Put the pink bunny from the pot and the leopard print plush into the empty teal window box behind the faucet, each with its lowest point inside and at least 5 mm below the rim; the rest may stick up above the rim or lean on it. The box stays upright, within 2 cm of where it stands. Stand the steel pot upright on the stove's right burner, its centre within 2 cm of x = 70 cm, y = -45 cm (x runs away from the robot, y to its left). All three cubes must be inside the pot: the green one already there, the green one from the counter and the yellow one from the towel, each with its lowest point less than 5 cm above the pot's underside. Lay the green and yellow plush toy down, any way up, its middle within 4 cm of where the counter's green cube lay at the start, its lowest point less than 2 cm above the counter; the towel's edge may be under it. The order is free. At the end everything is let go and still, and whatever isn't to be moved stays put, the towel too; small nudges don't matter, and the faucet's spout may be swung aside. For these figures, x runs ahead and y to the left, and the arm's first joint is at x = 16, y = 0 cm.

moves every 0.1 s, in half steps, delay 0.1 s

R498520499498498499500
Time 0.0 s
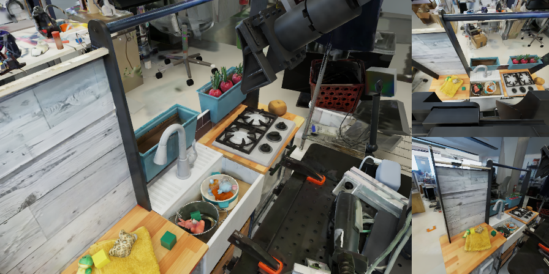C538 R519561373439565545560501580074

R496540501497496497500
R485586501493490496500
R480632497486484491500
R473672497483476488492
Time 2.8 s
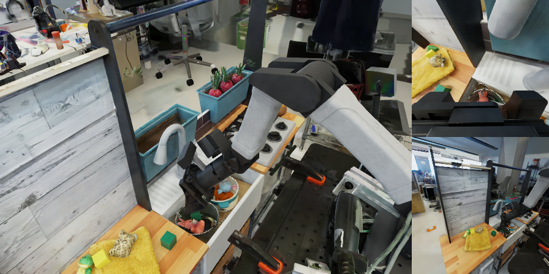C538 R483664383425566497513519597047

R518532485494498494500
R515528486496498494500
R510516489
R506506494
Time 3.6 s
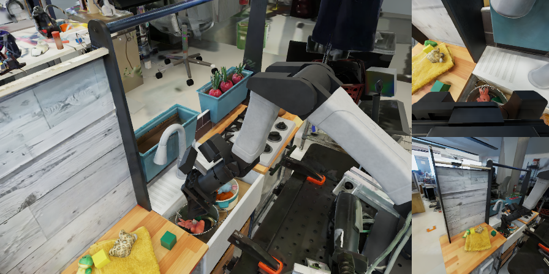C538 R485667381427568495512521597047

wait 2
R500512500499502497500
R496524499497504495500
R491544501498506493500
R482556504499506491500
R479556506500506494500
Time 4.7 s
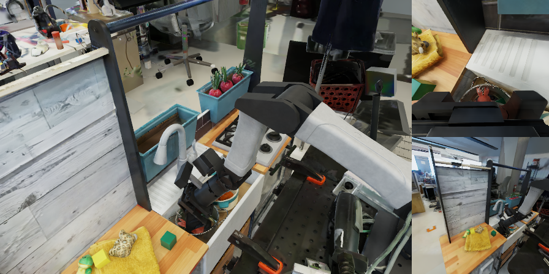C538 R484682380431572493514522597047

R483510511504506501500
R488504511504506501500
R488500511504506501500
R488498511504506501500
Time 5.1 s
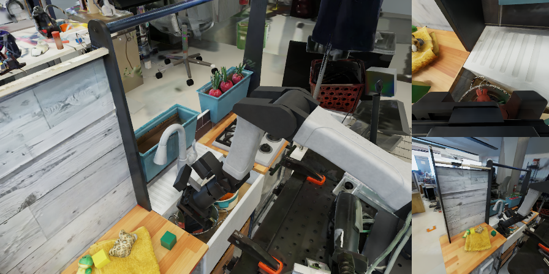C538 R483683380431572493514522597047

R488498511504506501500
R488498511504506501500
R490498509
R496500505
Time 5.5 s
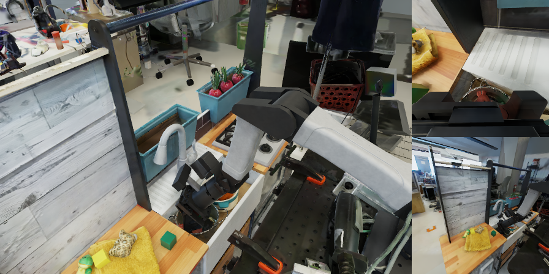C538 R482683381430571495515521597047

hold
hold
hold
hold
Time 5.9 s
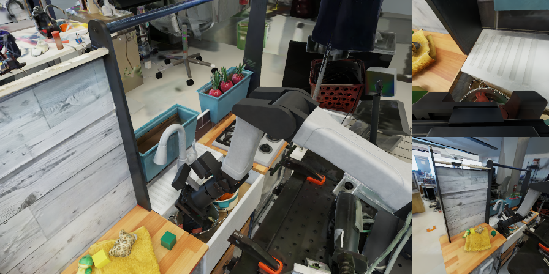C538 R482683381430571496516521596047

hold
R500500500500500500460
R500500500500500500460
R500500500500498500468
R498498499500498500481
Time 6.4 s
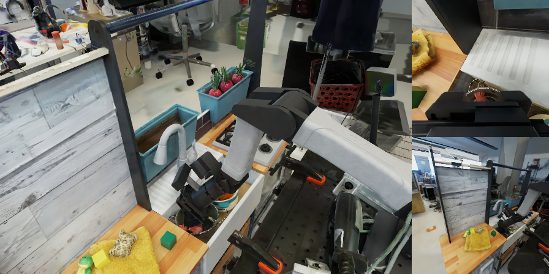C538 R482683381430572497517521596020

R498498499500498500481
R498498499500498500481
R492462506501498503490
R483426511504498506490
R489384507504500506490
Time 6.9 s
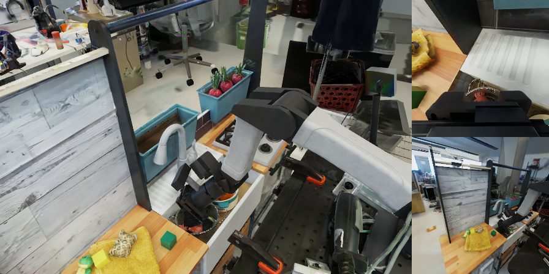C538 R483683381431572496517521596020

R494342504504500508490
R497314520507504511490
R506306534509508511490
R521320564512516515490
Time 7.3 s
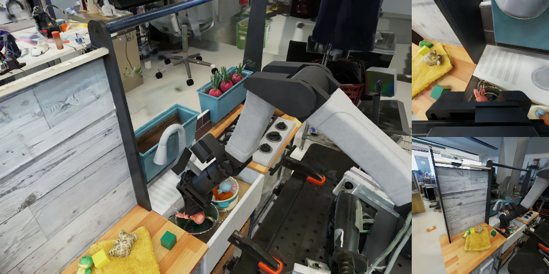C538 R483660381430572497517521596020

R538336593514526515490
R540340624517534518490
R537338633519536519490
R530338629519536519490
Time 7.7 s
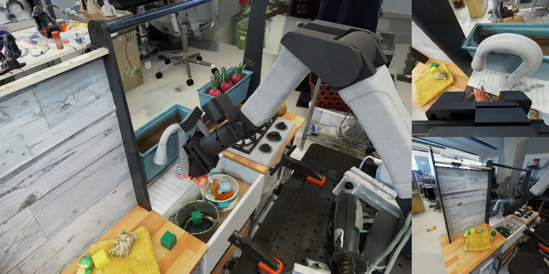C538 R488637398425565513529515595020

R526338627517534518490
R516346622517532518490
R511352616517530518490
R499396597512524515490
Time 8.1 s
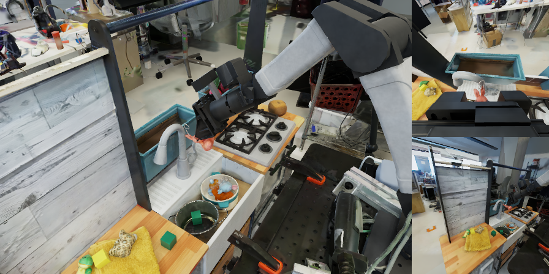C538 R491619417424559529543511590020

R490436579506522508490
R450452567504520508490
R417470563504518508490
R403494549500518506490
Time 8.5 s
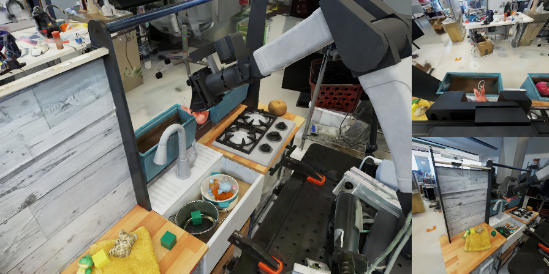C538 R483608431425552540551508586020

R396504532498514506490
R414528524494514500490
R435546522489512494490
R467562523487512489490
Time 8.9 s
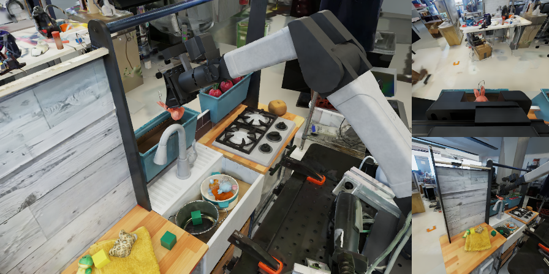C538 R466612434426553541554510584020

R485570520487510487490
R495560515489508488490
R494546511492506491490
R494528506496504494490
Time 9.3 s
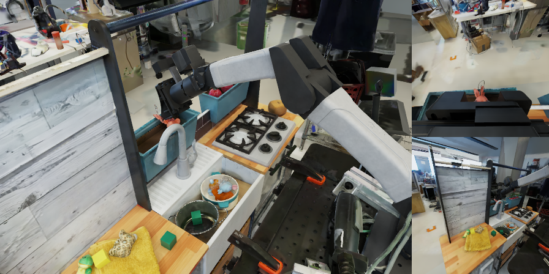C538 R465625436432562539557512581020

R494516504497502497490
R495510503
R497510501496502499490
R498510499
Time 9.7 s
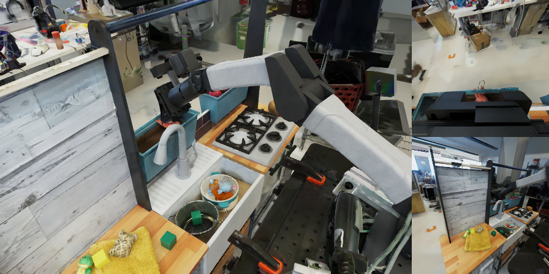C538 R464626437433563539558512581020

R499508497
R501506498
R501506498
R501506498
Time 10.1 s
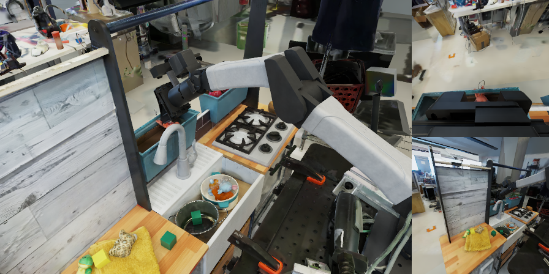C538 R464627437433563539558512581020

R501506498
R501506498
R501506498
R501506498
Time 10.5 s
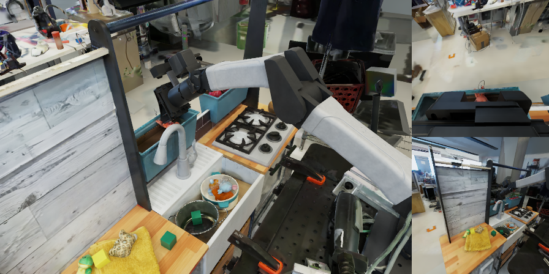C538 R464627437433563539558512580020

R501506498
R501504498
R501504498
R501504498
R501504498500500500540
R501504498500500500540
R501504498500500500540
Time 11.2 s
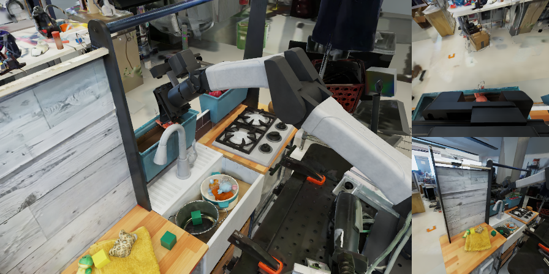C538 R464627437433564539558512580046

R503504499500500500522
hold
hold
hold
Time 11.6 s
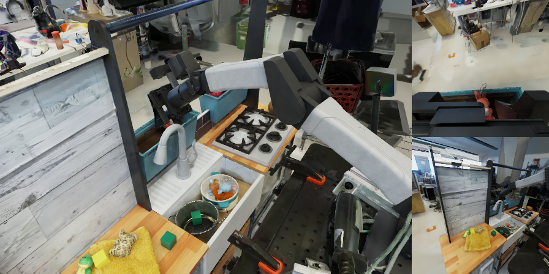C538 R464628436434564538558513580066

R501492503
R496440507508500507500
R492390512514500513500
R504366501514500513500
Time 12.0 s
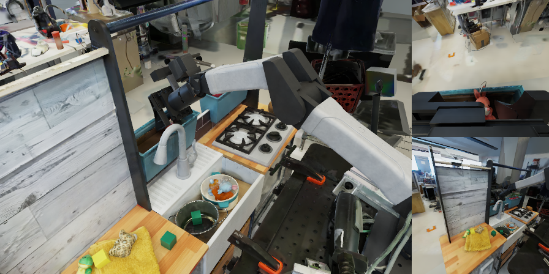C538 R465631435434565538559513580066

R510336497518500517500
R527338482516494514500
R547362467513490511500
R567384453511482504500
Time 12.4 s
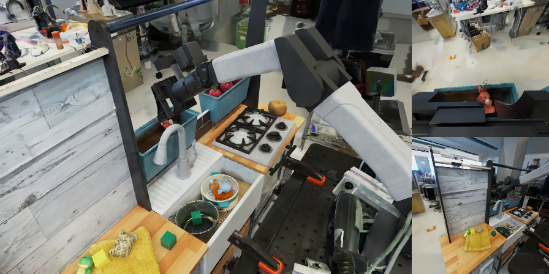C538 R469615431432561540558512581066

R579398442510476501500
R583398435513470500500
R577390429516466503500
R546408414518460504500
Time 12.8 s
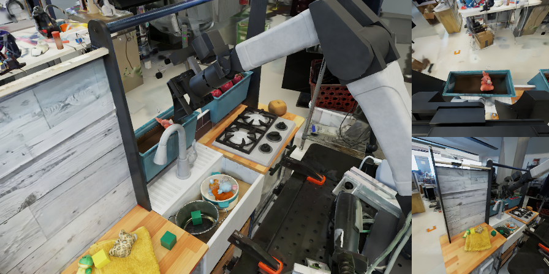C538 R484608418431565532550510586066

R517432400517458506500
R488474380516450503500
R464502357515444499500
R445540344512438496495
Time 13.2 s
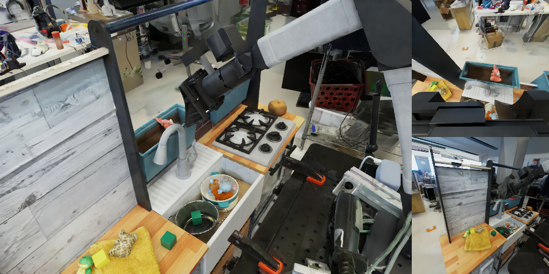C538 R486607401426565520531506595066

R439562349509438492495
R424548371513440498495
R408542386515442501500
R407554388513442498500
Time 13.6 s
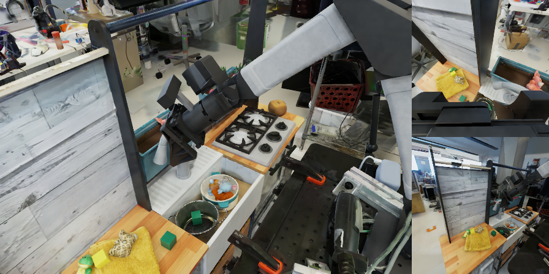C538 R474617376426567499500502600061

R402554391513444500500
R396546397514444503495
R394546401514446503495
R402542414511450504500
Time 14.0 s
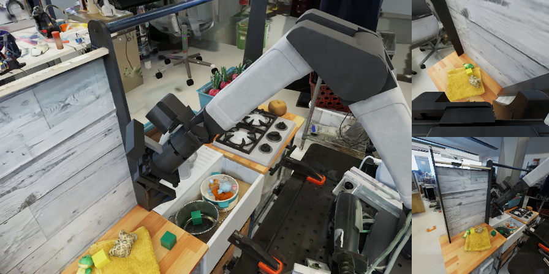C538 R460630357432571482472498596054

R412540424509456503500
R426532445507464504500
R432524458506472506500
R440516471506478506500
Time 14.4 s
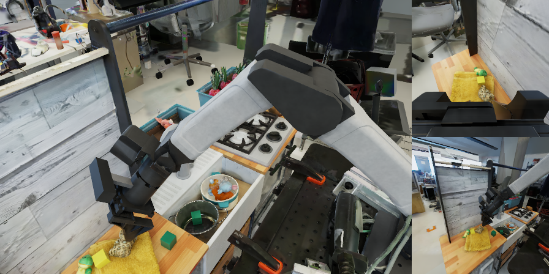C538 R449640346438573471455496589055

R446512479504482506500
R455508485503486505500
R461504489502488507500
R470498494502492507500
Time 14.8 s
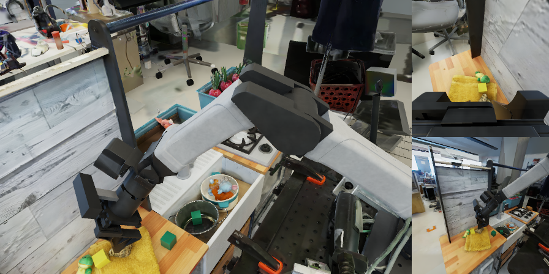C538 R443644343439573469450495587055

R475496494501492504500
R479492495501492504500
R482488496500494506500
R485488495500494506500
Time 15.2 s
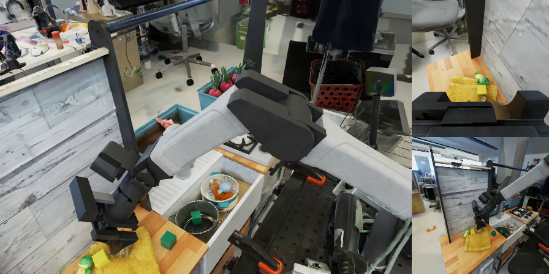C538 R442645343439573469450495586055

R485488495501494504500
R485488495501494504500
R487488496501494504500
R493494496
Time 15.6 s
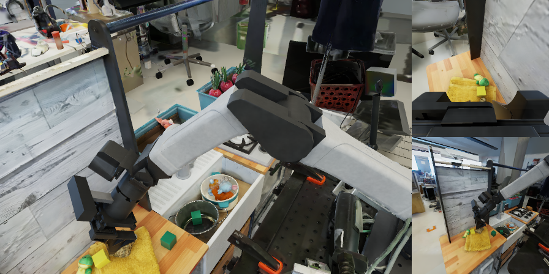C538 R440644343438572469449494586055

hold
hold
hold
hold
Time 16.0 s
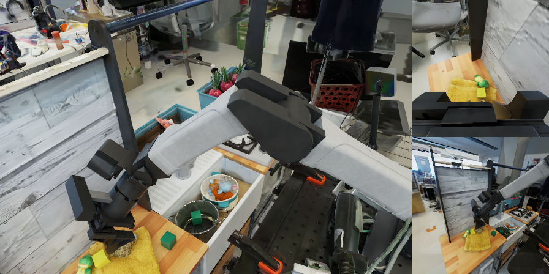C538 R440644343439572468447493585055

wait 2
R496512499
R492524497
R487546494
R482560492
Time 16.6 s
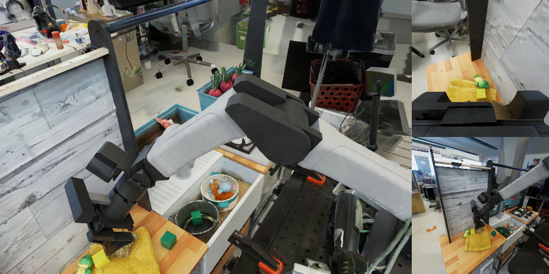C538 R439647342439572467447494585055

R479558493
R480548495
R481530500
R480518504501504504500
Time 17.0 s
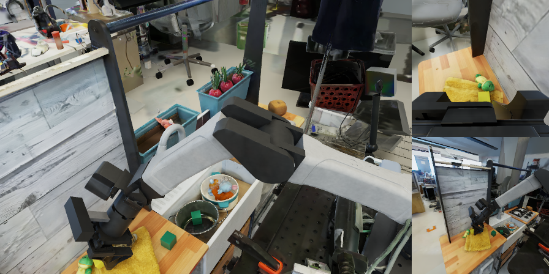C538 R437658340441573466445495584055

R482508504501504504500
R485504506
R490500503
R492500504
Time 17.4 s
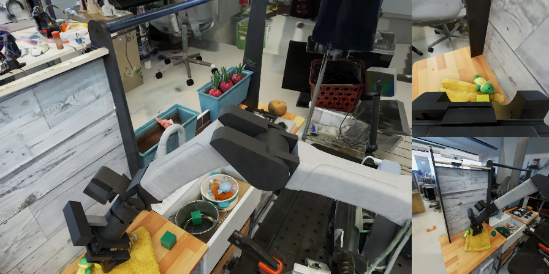C538 R435659340440572466445494584055

R495500503
R497500503
hold
hold
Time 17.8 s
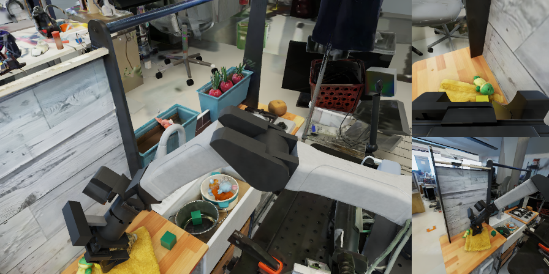C538 R435659340440572466446494584055

R499500504
hold
hold
R501502503
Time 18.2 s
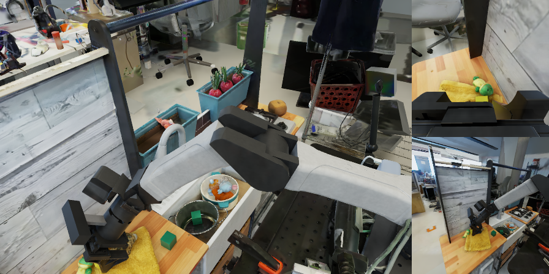C538 R434659340439572467447494584055

hold
hold
hold
R502502501500500500460
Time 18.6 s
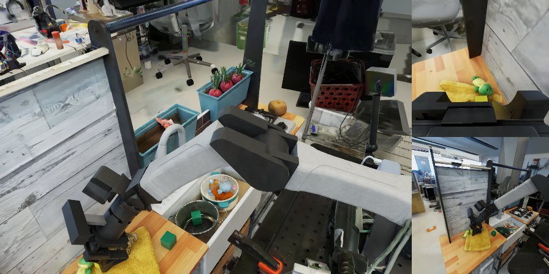C538 R434659341439572467447494585055

R502502501500500500460
R503502499500500500460
R503502499501500498474
R504502499501500498475
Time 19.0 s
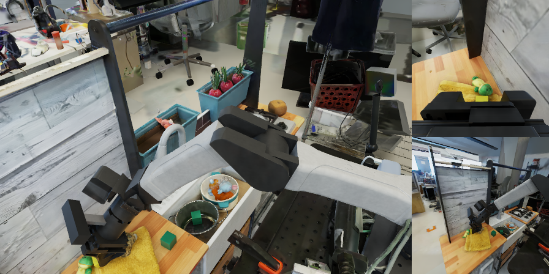C538 R434659341438572467447493585026

R504502499501500498475
R489456502501500504490
R475408504502500511490
R487404502501500509490
R494398500502500507490
R496420501501500504490
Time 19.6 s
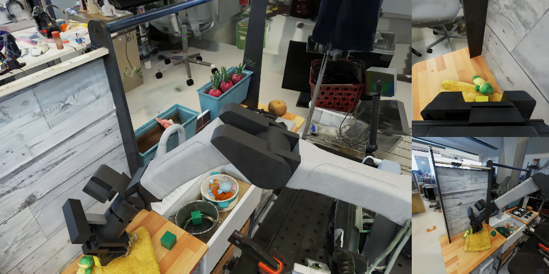C538 R436656340440573467447494585026

R498450499501500503490
R498460499
R497456501
R489448502
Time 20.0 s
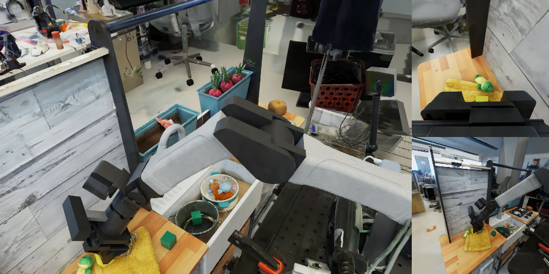C538 R437655340441574467447496585026

R484444503501500509490
R482444504501500509490
R482442502501500509490
R480440504501500509490
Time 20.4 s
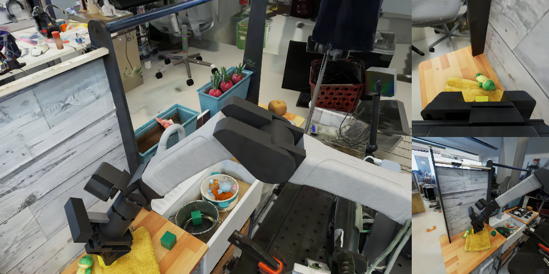C538 R438656340442574467447496585026

R479440506501500509490
R480444504501500509490
R482456504501500509490
R491476501
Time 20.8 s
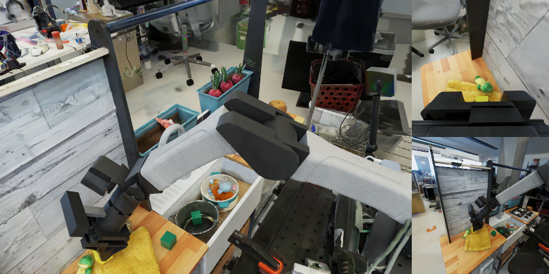C538 R435649340439572468447494585026

hold
R504510499
R504512499
R504512499
R504512499
R504512499
R504512499
R504510499
R503510499
R503510499
R503508499
R503508499
R503508499
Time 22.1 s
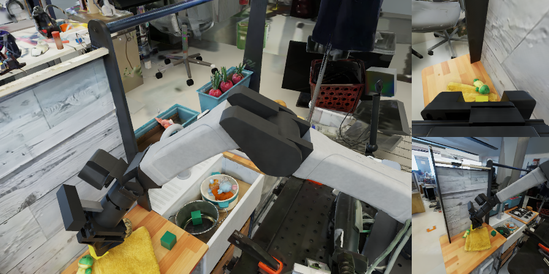C538 R435647340438572468448493585026

R503508499
R503508499
R503508499
R503508499
R503508499
R503508499
R506486502
R507464504
R528452512
R540438518500500500490
R564430543500504500490
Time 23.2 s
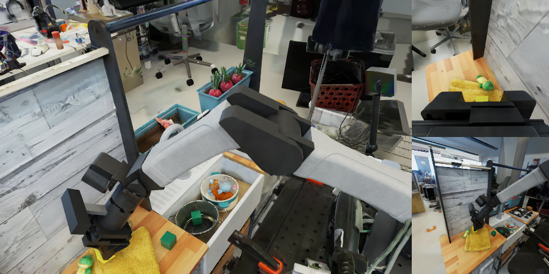C538 R443651339444576466447500585026

R574422569501506503490
R590432596501508503490
R602452609500508500490
R608476613499506496490
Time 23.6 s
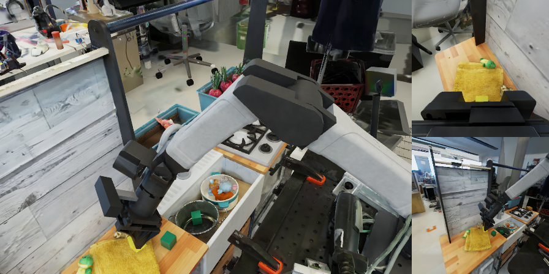C538 R461649350448578466453507588026

R610492611500504494490
R601504606502502494490
R593510605502500494490
R562538591504498499490
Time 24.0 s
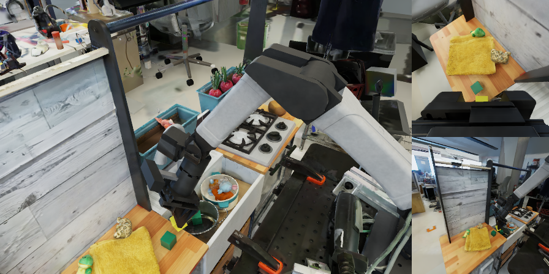C538 R482654367454582466461516591026

R543576572504496499490
R519602542504494499490
R502606524504492501490
R483576520507492504490
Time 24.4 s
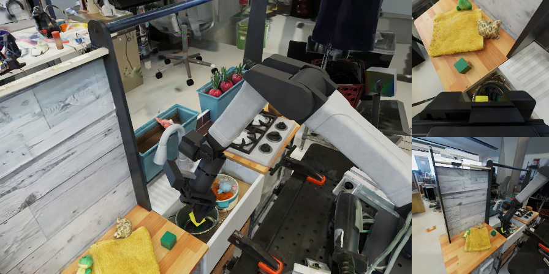C538 R491671374457583465463519591026

R470552526508494509490
R467530529509494510490
R468522527508496509490
R474512521506496506490
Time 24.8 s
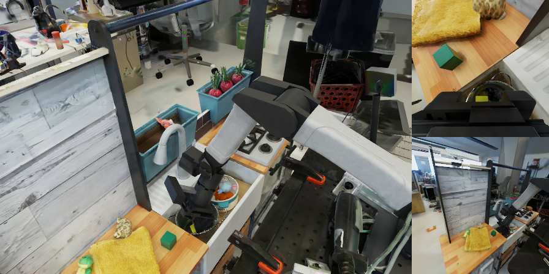C538 R490681375457583465462518591026

R479508518506496506490
R481498519506496506490
R481494519506496506490
R479490518506496506490
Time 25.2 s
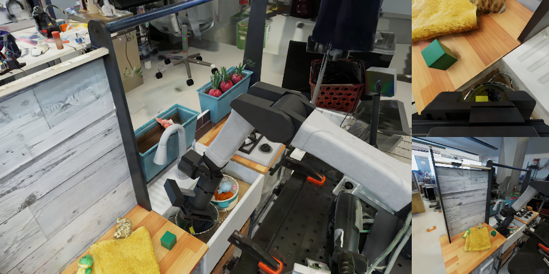C538 R489683375457583465462518591026

R482490517506496506490
R484490516506496506490
R485492514506496506490
R485492512504498506490
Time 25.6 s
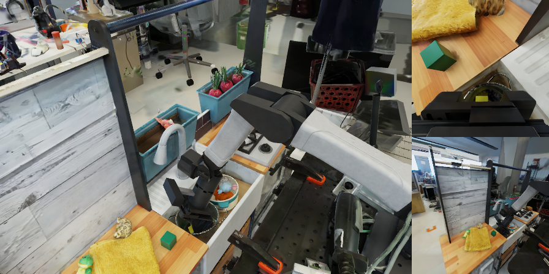C538 R488683376456583466461517591026

R488492511
R494494506
R497496503
hold
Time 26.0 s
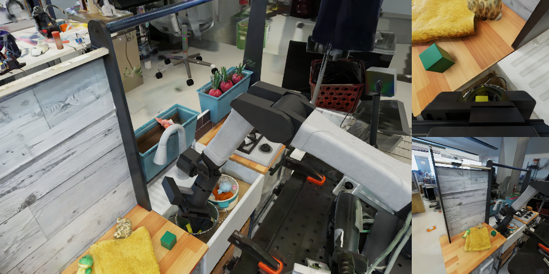C538 R487682377455583466460515590026

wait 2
R500498500500500500518
R498498499500500500518
R500498500500500500517
hold
